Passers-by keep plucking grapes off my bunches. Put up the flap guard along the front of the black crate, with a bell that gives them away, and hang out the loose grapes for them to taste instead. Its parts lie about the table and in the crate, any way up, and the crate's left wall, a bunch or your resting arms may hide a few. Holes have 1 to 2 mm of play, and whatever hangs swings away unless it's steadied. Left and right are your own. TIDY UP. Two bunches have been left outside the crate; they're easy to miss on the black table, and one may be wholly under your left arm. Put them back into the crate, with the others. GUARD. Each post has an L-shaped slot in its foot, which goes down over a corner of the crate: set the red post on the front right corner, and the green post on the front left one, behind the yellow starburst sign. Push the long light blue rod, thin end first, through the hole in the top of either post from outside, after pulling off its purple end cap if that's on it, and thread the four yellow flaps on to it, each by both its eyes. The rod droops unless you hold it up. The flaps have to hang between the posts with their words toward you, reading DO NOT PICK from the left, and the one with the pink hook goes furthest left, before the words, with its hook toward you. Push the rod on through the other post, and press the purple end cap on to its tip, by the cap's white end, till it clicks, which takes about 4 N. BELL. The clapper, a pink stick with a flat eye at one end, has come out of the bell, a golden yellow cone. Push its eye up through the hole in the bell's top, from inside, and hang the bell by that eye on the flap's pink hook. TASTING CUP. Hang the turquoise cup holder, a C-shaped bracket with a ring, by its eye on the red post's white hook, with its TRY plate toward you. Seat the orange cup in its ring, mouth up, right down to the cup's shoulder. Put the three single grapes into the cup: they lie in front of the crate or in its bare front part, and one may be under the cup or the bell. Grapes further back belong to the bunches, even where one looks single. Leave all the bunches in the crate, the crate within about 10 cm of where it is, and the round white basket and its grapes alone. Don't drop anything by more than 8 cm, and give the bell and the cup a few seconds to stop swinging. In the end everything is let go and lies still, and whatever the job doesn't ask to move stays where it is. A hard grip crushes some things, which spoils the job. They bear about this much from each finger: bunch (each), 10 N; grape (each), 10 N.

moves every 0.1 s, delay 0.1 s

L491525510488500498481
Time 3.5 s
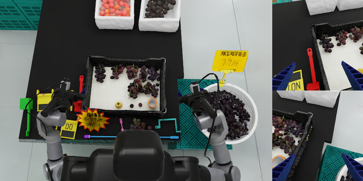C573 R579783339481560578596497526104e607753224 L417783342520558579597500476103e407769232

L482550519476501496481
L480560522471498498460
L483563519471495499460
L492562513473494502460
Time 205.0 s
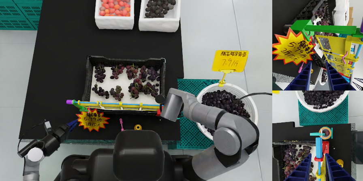C573 R558762308531593520496522403033e577652259 L422794290549555568534416543033e397734184

L544545480481518510494
L544543479481520510494
L543542478481520510500
L543539480484521512500
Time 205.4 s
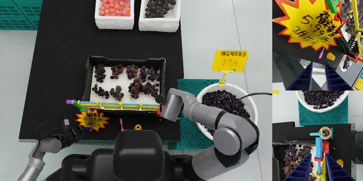C573 R558761308531593520496522403033e577652259 L439814281551578535559438552027e384732202

Re504503503 L545536483486522514500
Re504503503 L551528491492521518500
L556523498497520520500
L563514503502518521500
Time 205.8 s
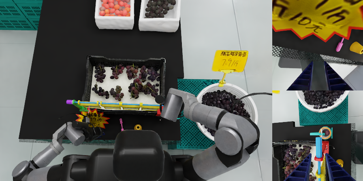C573 R558761308531593520496522403033e578652259 L456829275534594507585466541026e388749226

L563509507506516523500
L560505509507513522500
L553504509507511521500
L529502506504506512500
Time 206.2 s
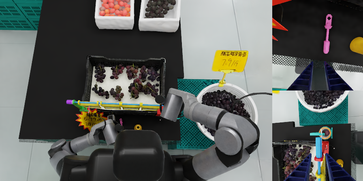C573 R558761308531593520496522403033e578652259 L479833277504599510597494522026e414770248

L509500501501502503500e512499513
L497501501e498497506
hold
hold
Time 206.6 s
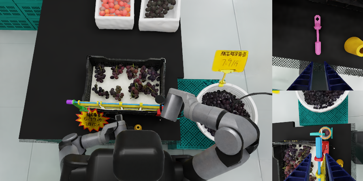C573 R558761308531593520496522403033e578652260 L484834278498599513598500518026e424772255

hold
L500511502
L499520503
L496519501
L497515500e496496506
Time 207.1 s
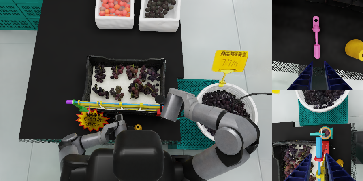C573 R558761308531593520496522403033e578653260 L484838279498599513598499518026e424772254

L498514501e497495509
L498512503
L498508501
L499506501
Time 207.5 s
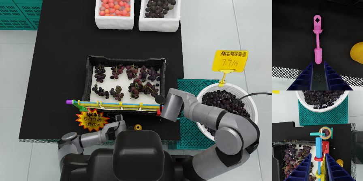C573 R558761308531593520496522403033e578653260 L484843280498599513598500518026e423771256

L499506500
L499506500e500497506
L500507499e500496507
L499506502
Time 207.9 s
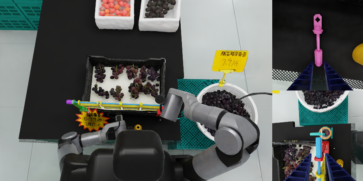C573 R558761308531593520496522403033e578653260 L484846280498599513598500518026e423770257

L499504500
L499503500
L499502500499500500480
L499501500499500500480
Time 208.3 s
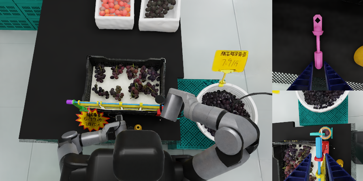C573 R558761308531593520496522403033e578653260 L483847280498599512598500518021e423770257

L500500501500500500490
L500500501500500500492
L500500501500500500492
L500500500500500500492
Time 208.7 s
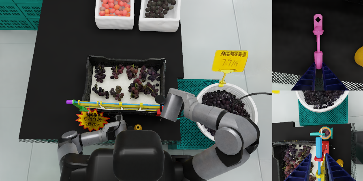C573 R558761308531593520496522403033e580653259 L483847280498599512598500518015e422770258

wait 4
R526499505495505510500 L500486498
R551497510490511520500 L500472496
R557516498490514525500 L501457495
R549534485493511525500 L499450493
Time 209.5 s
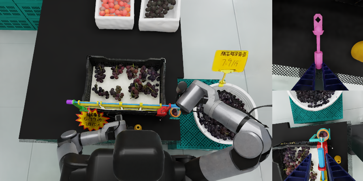C573 R571762309515598510486512402033e597663253 L483840279497599511598501518015e420768258

R530550472496505524513 L477457488500510493490e457476506
R515557469500501523513 L455468483499519488490e419456491
R496557462501498523518 L442488476507517491490
R484553460501497522512 L446503468515513492490
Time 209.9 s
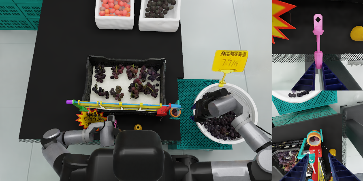C573 R581782299481598506480502402047e619689236 L470825274509599513600491502015e402757256

R471548462500498518510 L452516460520509499490
R464546463499501513505 L460521464525504503490
R455543470499502510500 L466519470528500505490e492488420
R449541476498502508500 L460517471531499508490e501490421
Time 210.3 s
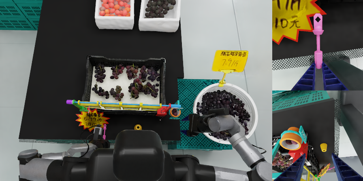C573 R570802284459591507480499402059e622709225 L453830267513590541599490490015e383744232

R443537487499501505500 L454503474534499509490e504485428
R439535494500502504500 L450490476536499510490e506483438
R435530503501502504500 L449467481535501505490e496468458
R435528506501501503500 L451449486532503499490e488457478
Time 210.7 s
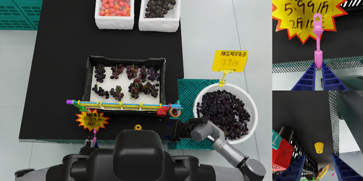C573 R548818280454588508476497403060e619728226 L438829265504569572600502493015e383740213

R438523510502501502500 L467443502532504495490e491469490
R442521511502502501500e463558509 L485448518531504493490e498492497
R449517511502501501500e462549508 L496457531530502495490
R453514510502501501500 L500461538529500497490
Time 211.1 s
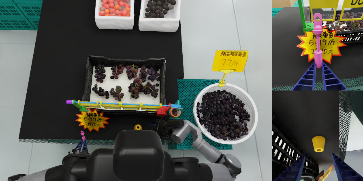C573 R521828285452587513473499404060e606753230 L428806271511524596599498489015e382734209

R474508507 L502464538527499498490
R491502501 L502466536526499499490
R501502500 L501481521515499499490
R501501500 L499495507504500500490
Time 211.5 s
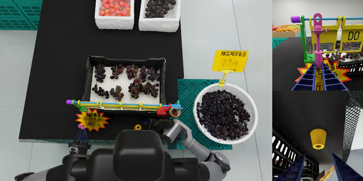C573 R514830287452587514473501404060e600760232 L429794283511493599599499489015e384742210

hold
hold
hold
hold
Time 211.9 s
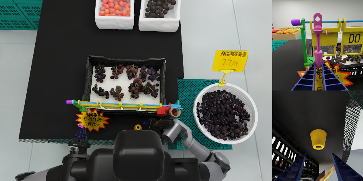C573 R514830287452587514473501404060e599761232 L429793284511492599599499489015e385743211

hold
R495510501
R491518502
R491516501
R494513502
R494512502
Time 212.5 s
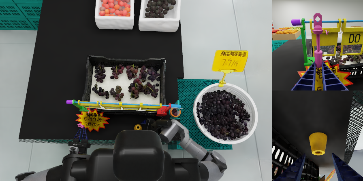C573 R512836288452587514473501404060e596763233 L429793284511492599599499489015e385743211

R494510502
R496506501
R497505501
R497506501
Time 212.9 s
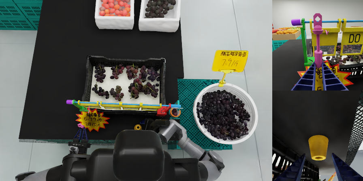C573 R510839288452587514473501404060e594765233 L429793284511492599599499489015e385743211

R496505501
R496505501
R496505501
R498504501
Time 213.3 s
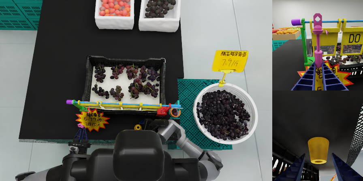C573 R509842288452587514473501404060e592766234 L429793284511492599599499489015e385743211

R498502501
R498501501499500501465
R499500500499500501465
R500500501500500500476
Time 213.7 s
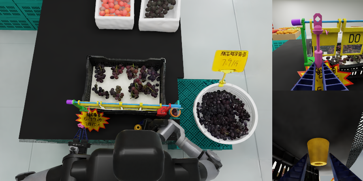C573 R508842289452587513473500404045e592766234 L429793284511492599599499489015e385743211

R500500500500500500483
R500499500500500500483
R500499500500500500483
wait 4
R500486500 L506503500
R500473500 L512507500
R499458501 L515509500
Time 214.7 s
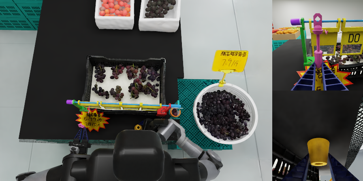C573 R508839288452587513473499404042e593765234 L430794284510492599599499489015e386744210

R499451501 L514508500
R492451494509496510490 L515508500
R487456486515493519490e522483460 L515509500
R484455479511490522490e523480470 L515509500
